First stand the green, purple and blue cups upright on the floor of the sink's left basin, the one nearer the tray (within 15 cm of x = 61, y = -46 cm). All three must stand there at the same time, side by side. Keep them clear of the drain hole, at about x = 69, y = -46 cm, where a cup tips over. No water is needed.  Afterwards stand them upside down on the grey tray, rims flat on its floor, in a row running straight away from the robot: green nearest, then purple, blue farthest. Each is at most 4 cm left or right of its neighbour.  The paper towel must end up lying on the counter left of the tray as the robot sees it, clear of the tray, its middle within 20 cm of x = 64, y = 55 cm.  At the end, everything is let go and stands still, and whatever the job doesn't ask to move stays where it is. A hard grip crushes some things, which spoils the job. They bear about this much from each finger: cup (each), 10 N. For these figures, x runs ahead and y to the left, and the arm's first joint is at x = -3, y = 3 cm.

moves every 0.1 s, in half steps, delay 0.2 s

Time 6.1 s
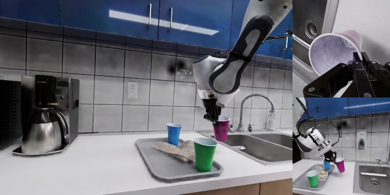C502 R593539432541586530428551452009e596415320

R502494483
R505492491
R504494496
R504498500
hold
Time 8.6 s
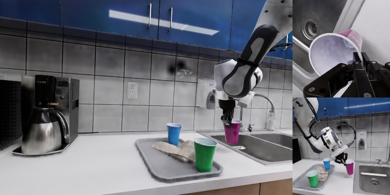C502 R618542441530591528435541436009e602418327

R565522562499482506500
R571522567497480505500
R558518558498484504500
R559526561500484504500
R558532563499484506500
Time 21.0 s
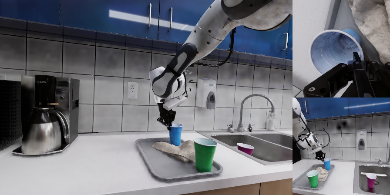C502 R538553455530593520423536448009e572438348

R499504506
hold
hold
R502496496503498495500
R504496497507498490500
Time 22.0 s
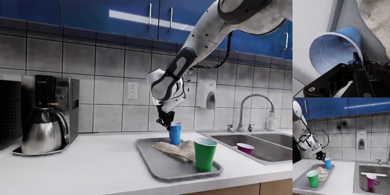C502 R538554458536589526426545450009e570440350

R510492489505502485500
R511486488505502487500
R513480488502502487500
R513460488501504489500
R513442488500504491500
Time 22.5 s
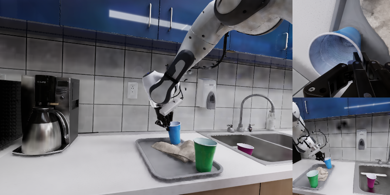C502 R537554458540586530429550451009e568440348

R511408488497502496500
R511382483493502501500
R511402479493500501500
R509434473490500502500
R508472471491500500500
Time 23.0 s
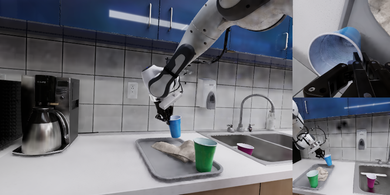C502 R538541461542585532429552453009e568438346

R509496469489502499500
R507504468489502499500
R506504470489500499500
R505500473491500500500
R502496479493500501500
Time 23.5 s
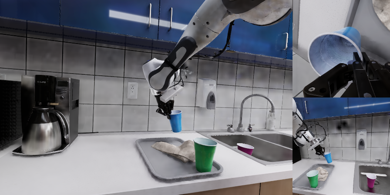C502 R538538459542586530428551453009e570435344

R501492485
R500492491
R500494496
hold
hold
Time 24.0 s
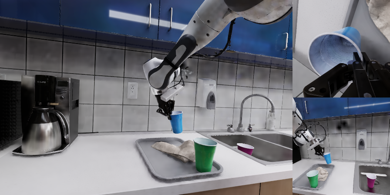C502 R539537457541587527428550451009e570435344

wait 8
R529504508
R559506512501498503500
R572508514
R588508515500496504500
R594506514501494507500
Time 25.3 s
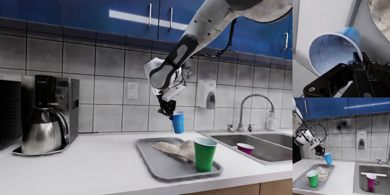C502 R544538457542587526428549451009e572434344

R597504513501492507500
R574502508502492505500
R573500506502494505500
R575502507502492505500
R585504509501492507500
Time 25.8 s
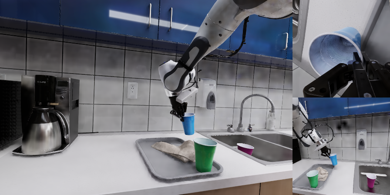C502 R560540460539588526427547450009e578431344

R571502506502494505500
R575502507501494507500
R575504507501494507500
R583504508501492507500
R568504507501494507500
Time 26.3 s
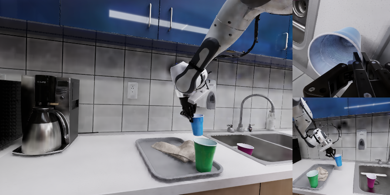C502 R576541462537589526427545448009e584429344

R572504509501494507500
R574504508501494507500
R582504510501494507500
R565502508502494505500
R570504508501494507500
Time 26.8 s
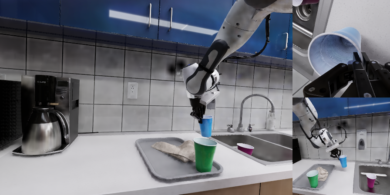C502 R591543464534590525427543447009e589429344

R572504509501494507500
R583504513503492508500
R568502512504494506500
R571504511502494505500
R572506512502494505500
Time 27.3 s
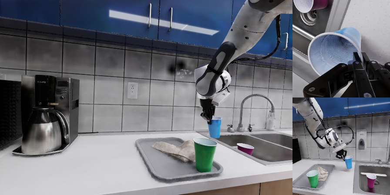C502 R606544466531592525427540445009e595428345

R580508515501492507500
R566510515502494505500
R570512517504494506500
R570516522504494506500
R578518524503492508500
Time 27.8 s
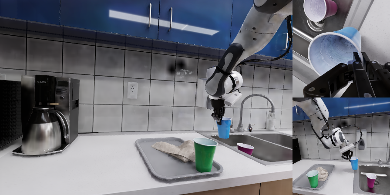C502 R619544466529592525427538444009e600429346

R563516525502494505500
R568514530502494505500
R572512534502494505500
R579512538504494506500
R567512536504494504500
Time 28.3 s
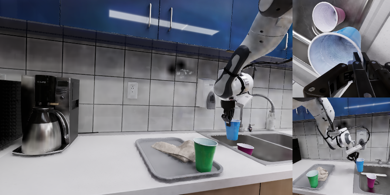C502 R633545466526594524427535442009e605430347

R571514538504494504500
R575514538504494504500
R583514540504494506500
R569512537504494504500
R573514537503494504500
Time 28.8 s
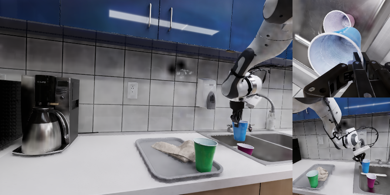C502 R647547468523594524427533440009e611433350

R577514539503494504500
R586516539502494505500
R572514534502496505500
R576518532500496504500
R578520532499496506500
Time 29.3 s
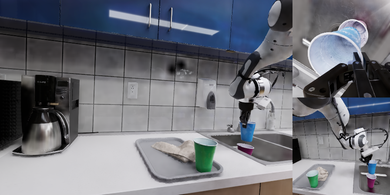C502 R663548471520595525427532439009e619438353

R586522534499496506500
R571518532500496504500
R571532532500496504500
R571544532500496504500
R576556532499496506500
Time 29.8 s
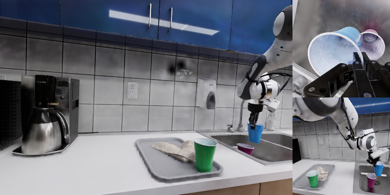C502 R675550473518595525428530438009e626443355

R563548530500496504500
R561558531
R556568531500496504500
R556578531500496504500
R546566528
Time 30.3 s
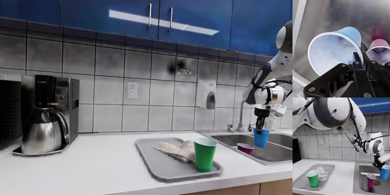C502 R687560475516596523428527436009e633454359

R547572526
R546576525503498504500
R547584526502498505500
R539592524
R531596522
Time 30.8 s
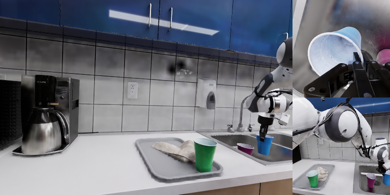C502 R694574476514596522428526435009e637465363

R521580522
R513558522
R511532523506498501525
R512514522507498499525
R511504519507498499522
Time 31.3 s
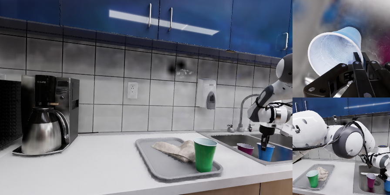C502 R696586476513597521428524435012e640475365

R512502517507498499513
R510504516504500500505
R511506514
R510508512
R507508508
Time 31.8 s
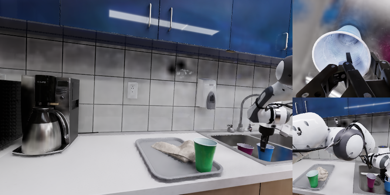C502 R696585478513597522428525435035e640476365

R504506506
R500502504
hold
hold
R493458487
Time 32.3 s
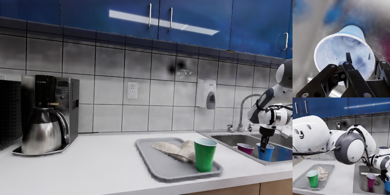C502 R697586479513596524428525435035e641478365

R487422478
R479378462
R470348444
R463332427
R465378427494500504500
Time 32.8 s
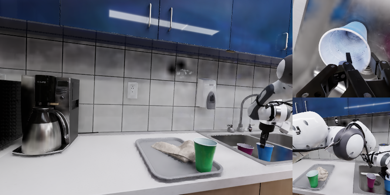C502 R697575480514595527429528436035e640471363

R459384417491500504500
R464432424491500504500
R468462435491500504500
R474486444491502504500
R479500453491502504500
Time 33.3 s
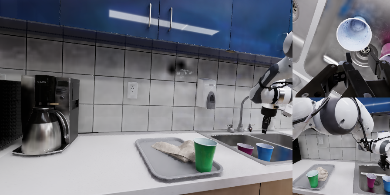C502 R695553476514595528429530436035e637454357

R483502458491502504500
R485500463492502503500
R488496467494502504500
R489498472495502502500
R492502480
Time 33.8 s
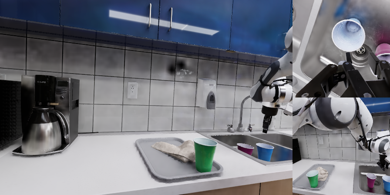C502 R693553472513596526429527435035e636450355

R496504489
R499506497
R503506504
R504504504
R505502507
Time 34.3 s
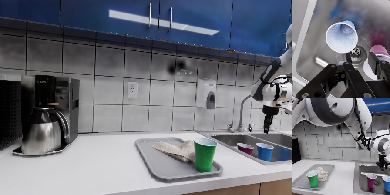C502 R692553469513596524429525435035e636448354

R505502507
R505502507
R505502507
R505502507
R505502507
R505502507
R496500507e498504504
R470496512498500499500e488496505
R429492516497500501500e471484503
R379484517495500502500e452470503
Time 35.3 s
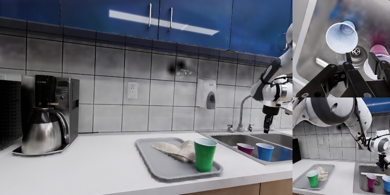C502 R691553470513596524428526436035e634448354

R331474511491500500500e430452496
R291464493489500499500e412432485
R262456470487502498500e397416468
R243450442486504497500e387404452
R233448412485506495500e383398434
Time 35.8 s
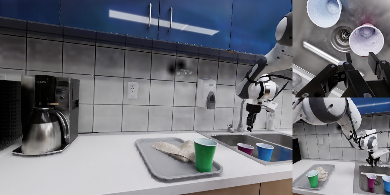C502 R656550477510597521427522435035e623442355

R317458414487504494500e416418440
R318460395489506490500e419418425
R316462371490506488500e420418410
R288464344491508487500e414414391
R339470367494506490500e435430407
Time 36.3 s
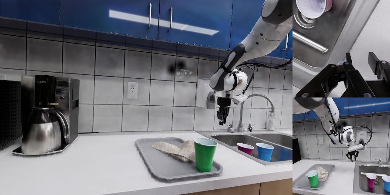C502 R617544468512598515425519436035e607432348

R339468347496506489500e442430392
R351468329497506487500e454432378
R348472300501508485500e460432361
R345474279504508484500e471434349
R401478327504504488500e490450378
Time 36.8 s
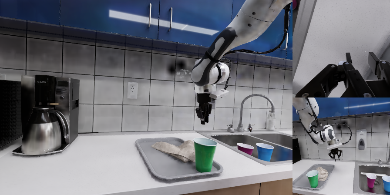C502 R579540445518598512423521439035e595422334

R425480325505504489500e505456379
R446484327507506490500e519462382
R448490315508506488500e527466379
R451494309510504489500e534472378
R463496320512504490500e544476386
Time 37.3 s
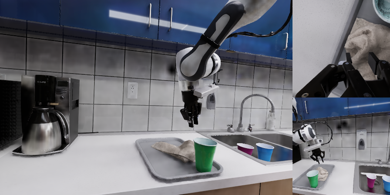C502 R555538412525596514422528444035e592414315

R482496341512502490500e550482397
R499496369511502492500e550488413
R510496400510500494500e547492429
R517496430507500495500e540494448
R522498457506498496500e531496462
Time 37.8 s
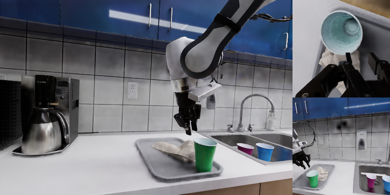C502 R548538388529594518422534447035e595412302

R522498473
R522498484
R518498487
R516498486
R515498488
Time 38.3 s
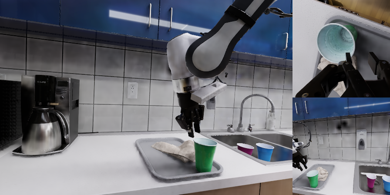C502 R549538386529594519422535448035e598411298

R513498487
R507498490
R503498495
hold
hold
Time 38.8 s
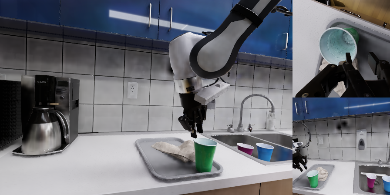C502 R551538384530593521423536448035e599411297

hold
R498502504
R498502504
R496502503
R496502503
R496502503
R496502503
R496502503
R504526511
R509550518
R516574526
R521590529
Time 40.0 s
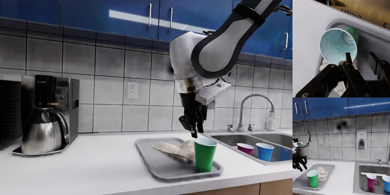C502 R551540385530593521423537447035e598411299

R521584524
R519572521
R512544515499502502475
R505522512499502502475
R502506510501502503478
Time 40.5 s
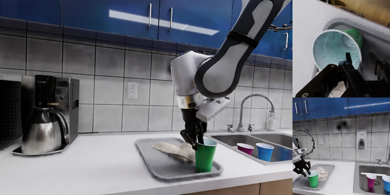C502 R554553388530593520424537447032e593412307

R501498512501502503488
R502498510
R502498510
R501500507
R500500504
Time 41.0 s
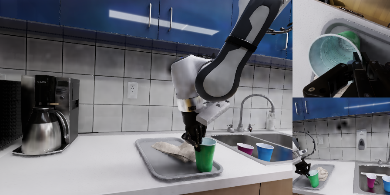C502 R554554388530593520423536448009e592413309

hold
hold
hold
hold
R500500500503498495500
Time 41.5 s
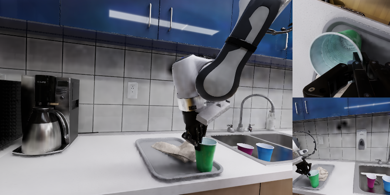C502 R555554389530593520422536448009e592413309

R504500502505500489500
R507500504510500485500
R512500504512502481500
R512498504513502479500
R510496503513504479500
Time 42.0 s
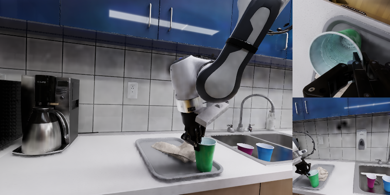C502 R554554389534591524425542448009e591413310

R508494502510504480500
R506490501508504484500
R505484503506504487500
R504480500508502488500
R504460500507502490500
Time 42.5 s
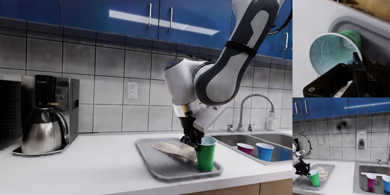C502 R555554390540587528428549451009e589413310

R505442498505502491500
R506406496503502495500
R506378492501502498500
R505356485497502501500
R506346479496500503500
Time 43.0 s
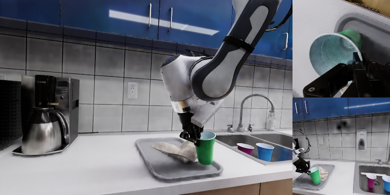C502 R555546392543585530429552452009e591413307

R508386475
R507430472
R507472472493502501500
R507496472492502498500
R507502472492502498500
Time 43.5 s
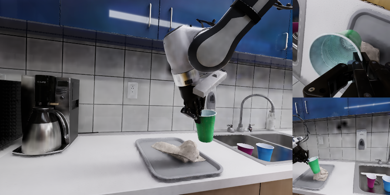C502 R555526393541586531428551453009e599411296

R506502474492502498500
R505500478494502499500
R505498487
R505496494
R505496498
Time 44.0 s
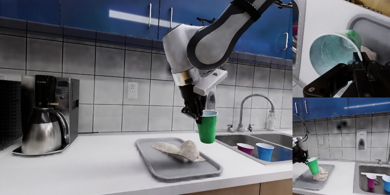C502 R555527390542586528429550452009e600411295

R503496499
hold
hold
hold
hold
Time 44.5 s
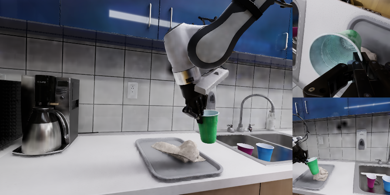C502 R556527390542587528428550452009e601411295

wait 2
R527500514499498502500
R554502527
R566500533498496504500
R578500541499494506500
R583502549503492508500
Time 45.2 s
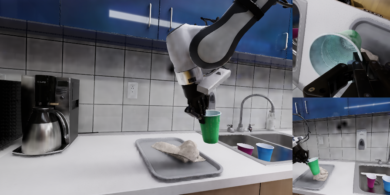C502 R562527391542588525428548450009e603411294

R589502554504492506500
R570502544504492504500
R568506543504492504500
R570508544504492504500
R580512549504492504500
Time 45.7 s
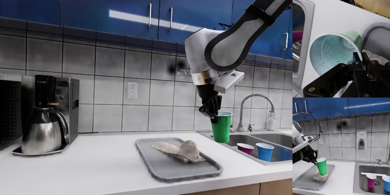C502 R576527398538590524427544448009e607411292

R568510543505492503500
R570514544505492503500
R571518545504492502500
R580522549503492504500
R567520545504494502500
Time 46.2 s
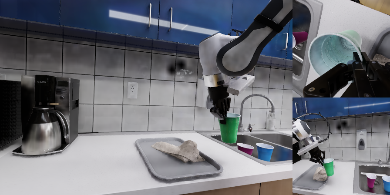C502 R587529403535591524427542447009e608411293

R570524549504494502500
R571528549502492501500
R581530557501492503500
R569526550502492501500
R573524555503494499500
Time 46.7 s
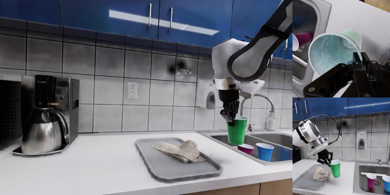C502 R600533408531592523426539445009e609411295

R575524560503494499500
R586526566503492499500
R571522558503494499500
R574524557503494499500
R575526560502494501500
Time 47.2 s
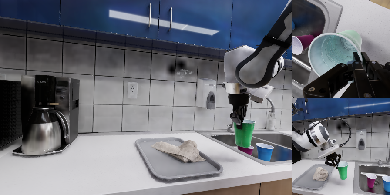C502 R613537414529593523427537443009e608412301

R583530562501494503500
R570524556
R576526558500496500500
R578528559500496500500
R588530565500494500500
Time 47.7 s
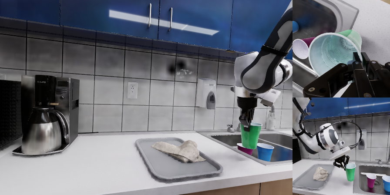C502 R626541420525594522427534441009e607413311

R575526556
R580530558501494498500
R582534559
R592538562500494500500
R576534554
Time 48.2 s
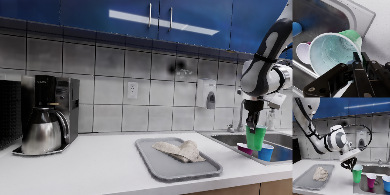C502 R639544426522595521427531439009e605415321

R575540556
R574548557501496498500
R581554561
R570548553
R571556554501496498500
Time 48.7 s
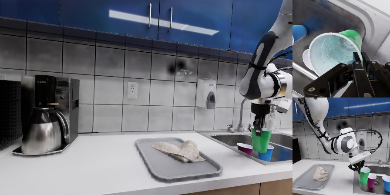C502 R650549431520596520427529437009e605419330

R571562554
R579568557502494501500
R566560551
R569564550
R570568553502496501500
